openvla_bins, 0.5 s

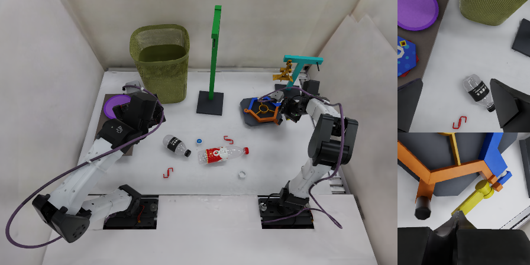R 415 -78 1061, -23 2 97, 50 -85 14, 0. L -198 -60 818, -19 -45 87, 95 -31 4, 90. Camera 943, 0 -50 -87

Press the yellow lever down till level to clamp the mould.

128 128 128 128 128 128 0 128 128 128 128 128 128 255
